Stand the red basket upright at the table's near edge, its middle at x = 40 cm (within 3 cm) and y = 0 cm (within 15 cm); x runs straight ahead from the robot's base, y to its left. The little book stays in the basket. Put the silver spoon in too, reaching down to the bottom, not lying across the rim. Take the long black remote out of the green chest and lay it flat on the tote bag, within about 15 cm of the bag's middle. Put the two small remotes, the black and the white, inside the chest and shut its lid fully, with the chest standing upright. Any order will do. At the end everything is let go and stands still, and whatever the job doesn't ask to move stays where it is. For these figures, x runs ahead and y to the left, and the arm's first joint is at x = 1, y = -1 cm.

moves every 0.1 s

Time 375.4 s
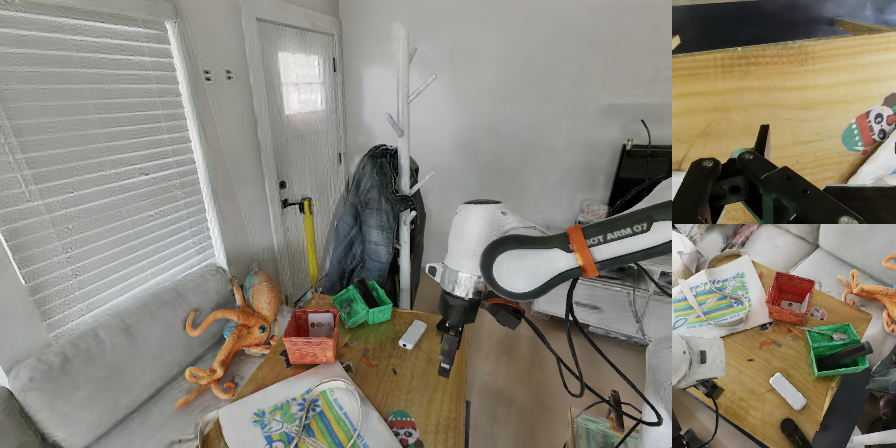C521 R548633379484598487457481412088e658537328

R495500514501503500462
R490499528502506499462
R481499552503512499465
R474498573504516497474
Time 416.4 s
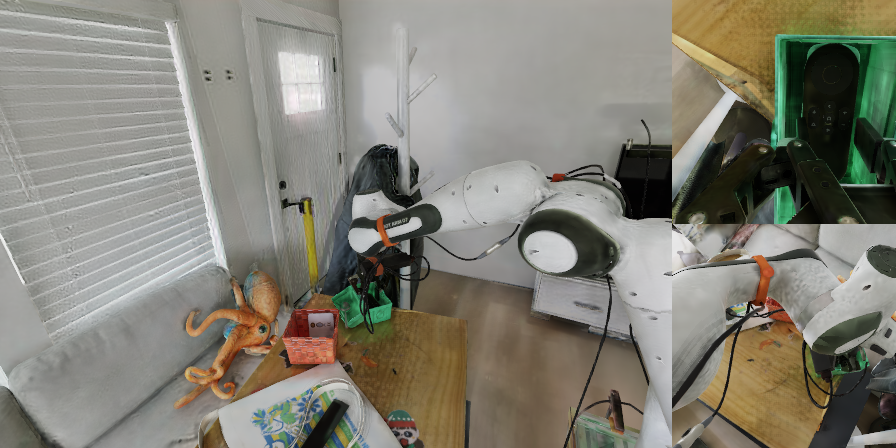C521 R517648462501600501406501466039e592552372

R499495501
R500500500
R500500500500500500500
hold
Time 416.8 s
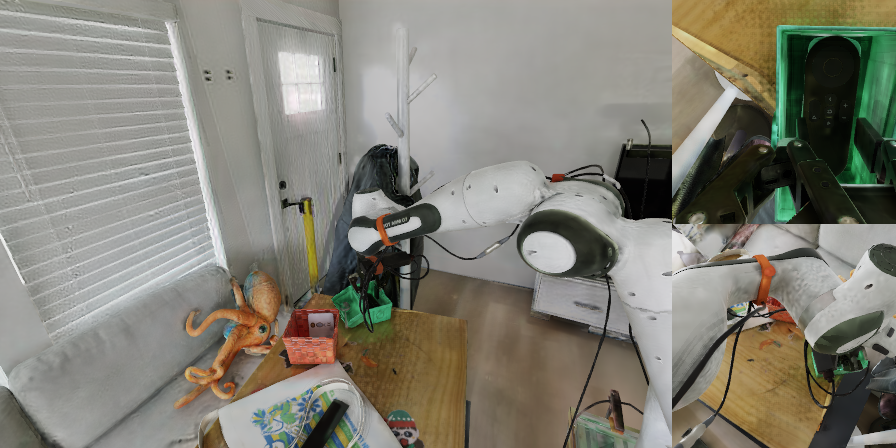C521 R517647463501600501406501466039e592552372

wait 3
R500493499
R500485499
R499472496500499500500
R498462492499497500500
R485457472500486500500
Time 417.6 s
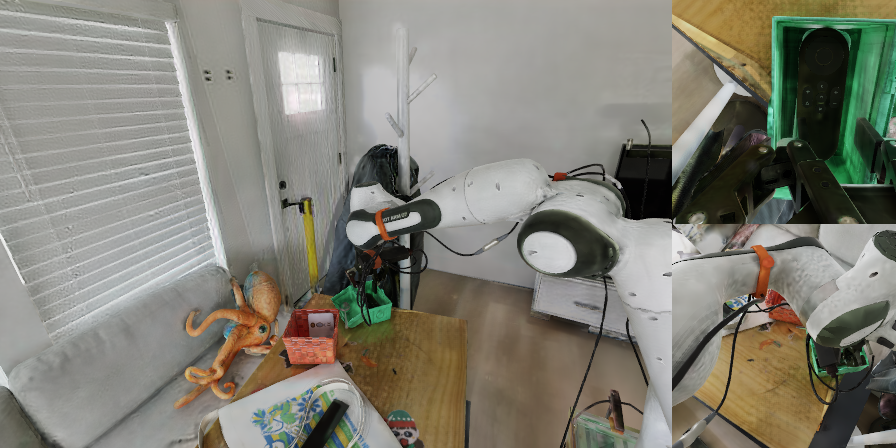C521 R515641463500600502407501463039e592551371

R473456454501476501500
R463459439502468501500
R460462432503464500500
R461468431504462499500
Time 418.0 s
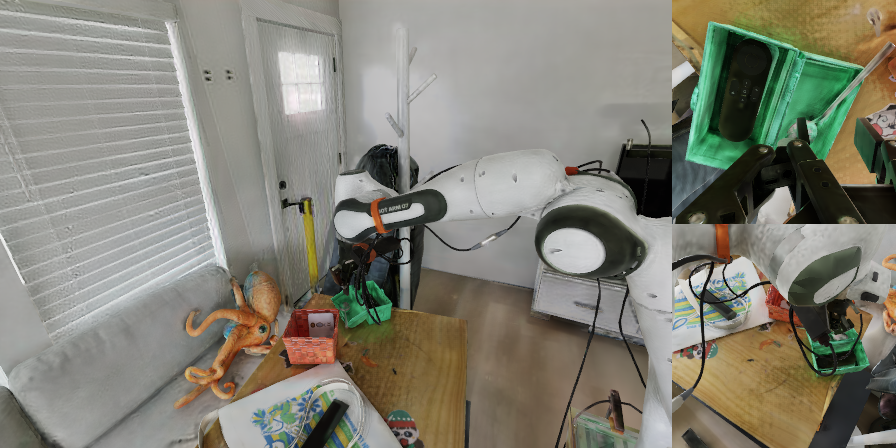C521 R500629447495600504423499436039e593548365

R464472432504461499500
R465480433504461499500
R465486433504461500500
R463492434504461500500
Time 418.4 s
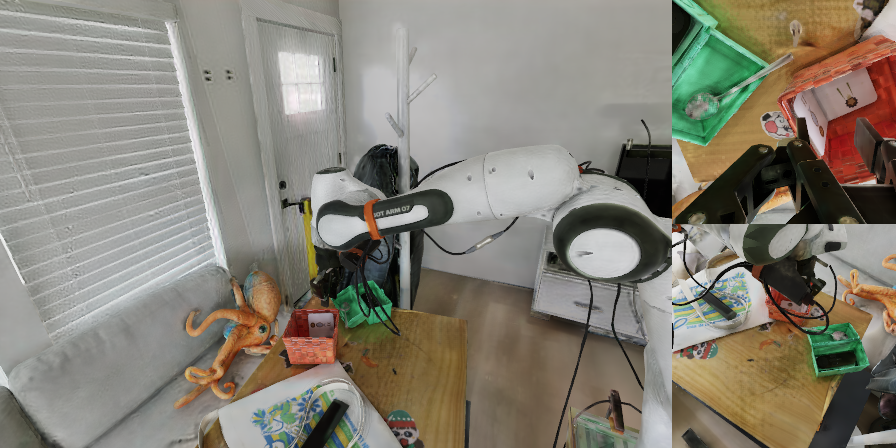C521 R485623426492600504454500411039e593546359

R461495434505461500500
R467497446505467501500
R472497458505473501500
R485497479505483501500
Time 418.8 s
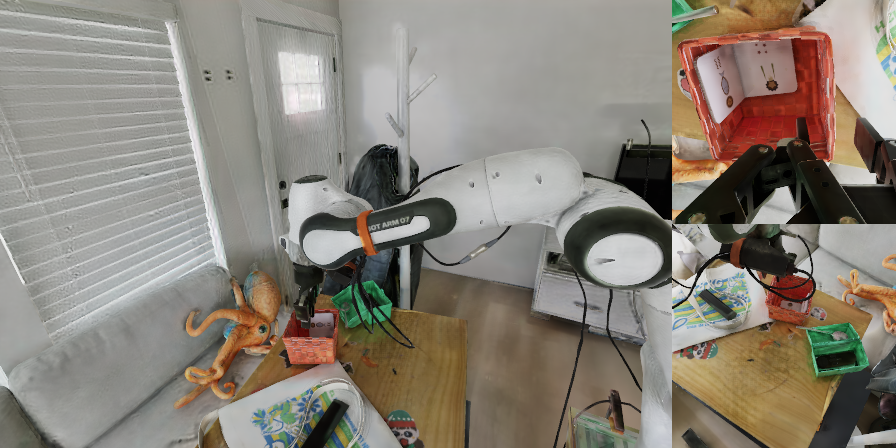C521 R474623408489599503485501401039e591546356

R494498494504491500500
R499498503503496500500
R501498505503498500500
R501499505
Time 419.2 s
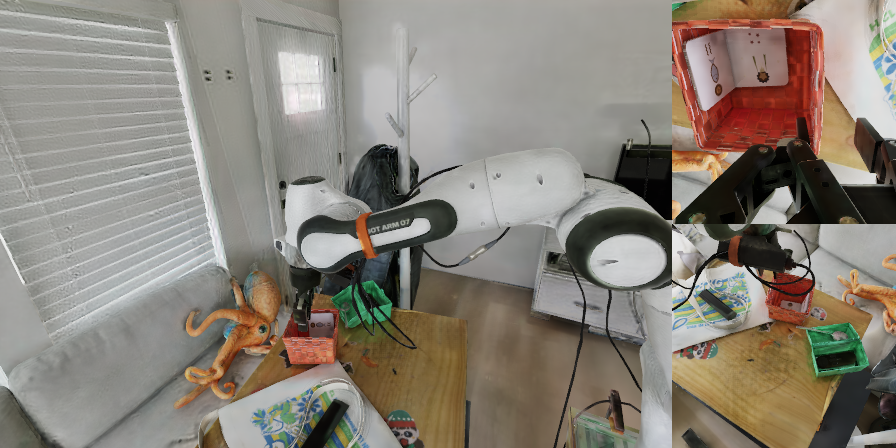C521 R473623406489599504490503400039e591546355

R501499505
R501499503
hold
hold
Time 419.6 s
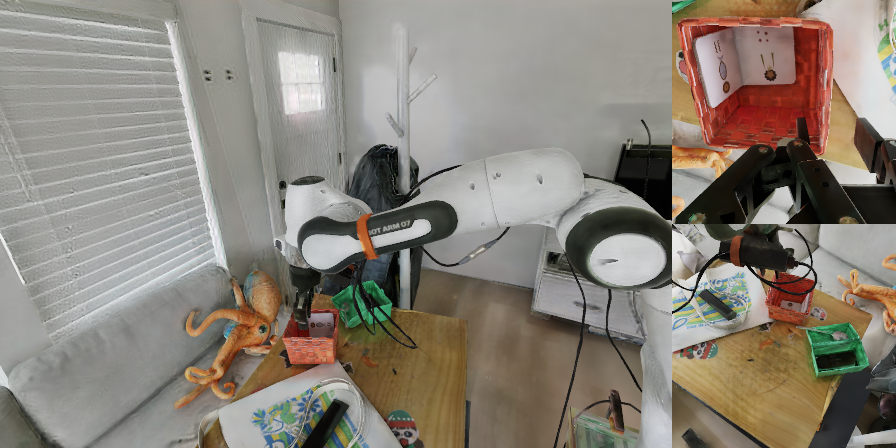C521 R473622407489599506491505400039e591546356

hold
hold
hold
hold
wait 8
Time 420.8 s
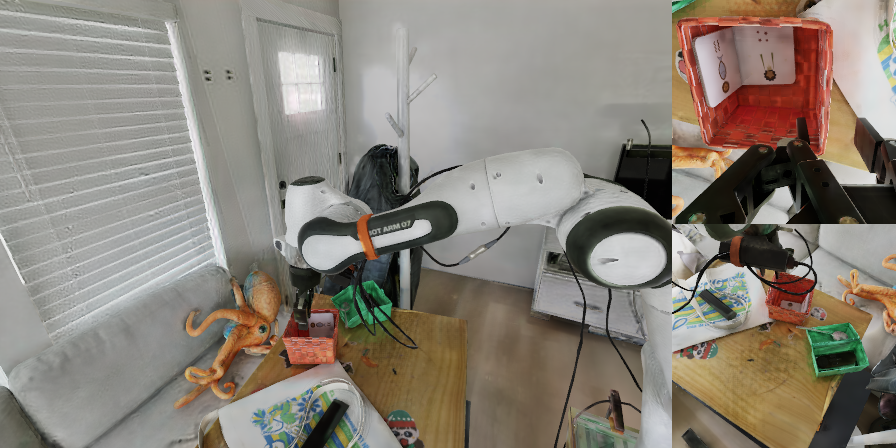C521 R473623407489599506492505400039e591546356

hold
hold
hold
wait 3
R502507499498499495500
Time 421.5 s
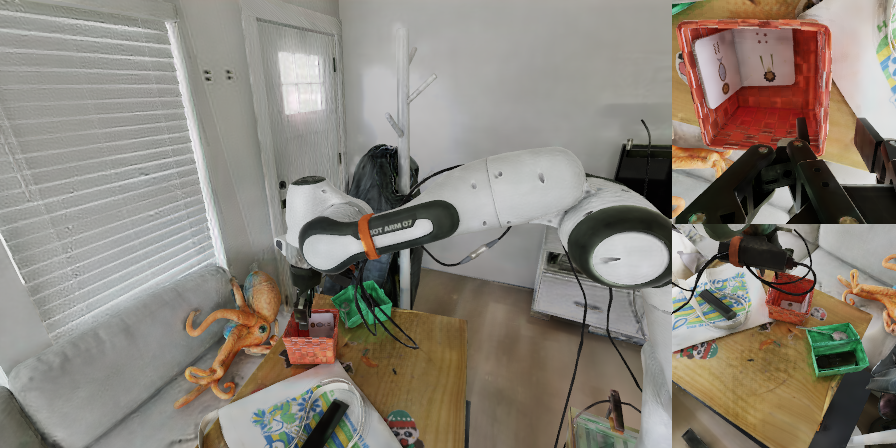C521 R474622407489599506491505401039e591546356

R504515499496499490500
R504525499495498487500
R499533501496498487500
R495535503497498491500
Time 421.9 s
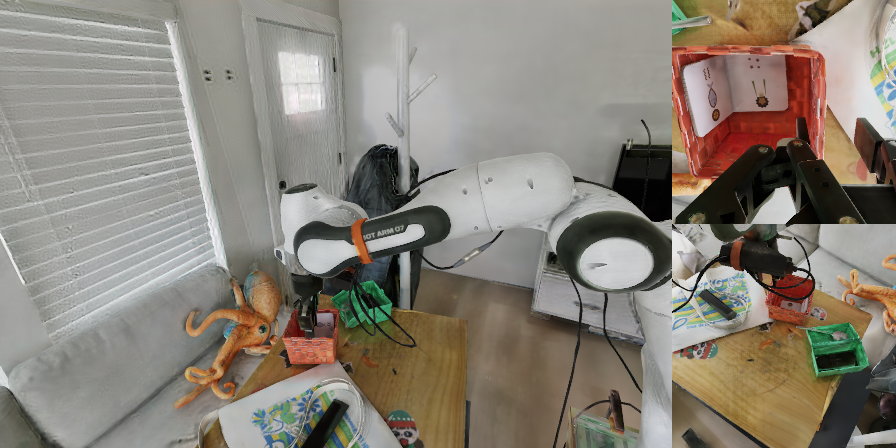C521 R477629406499600502492502400039e588548357

R493535504498498494500
R493526504499498497500
R493518504
R492509504
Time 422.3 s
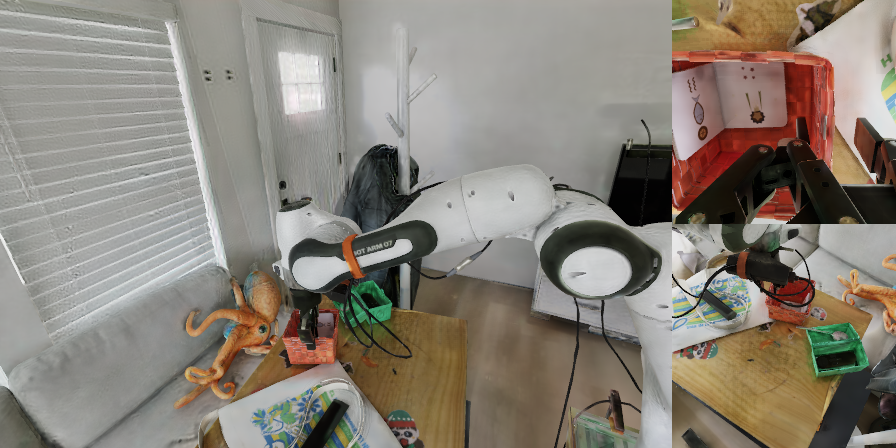C521 R477637406503600501492501400039e585551358

R494505503
R494503503
R494503503
R495503503500498500461
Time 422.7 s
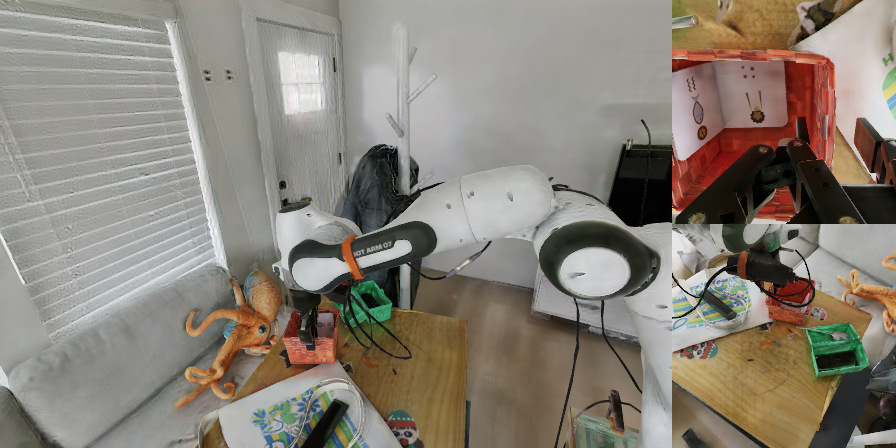C521 R477637406502600501492501400037e585551358

R495503503500498500461
R495503503500498499464
R495502503500498499474
R495501502500498500483
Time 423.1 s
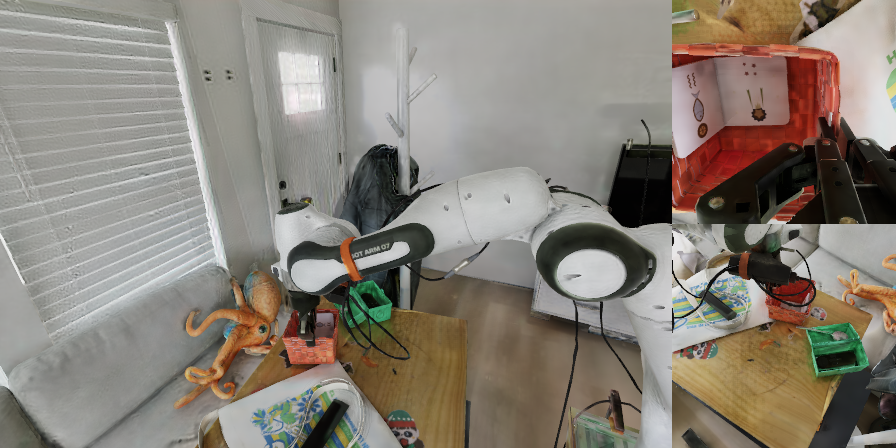C521 R476638407502600501493501400007e584552358

R497500501499499500492
R500501499499499499495
R501501498499500499495
R502501498499500499495
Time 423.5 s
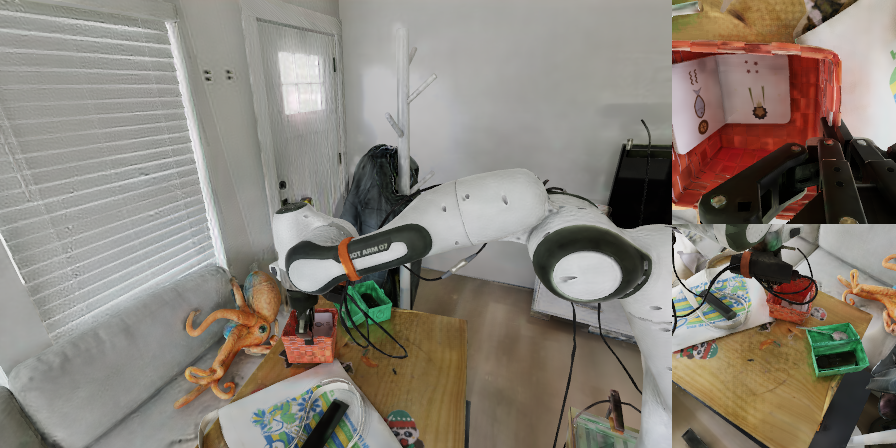C521 R475637407502600501493502400005e583553359

R502501498
R502501498
R502501498
R502501498
R502495498
R502490498
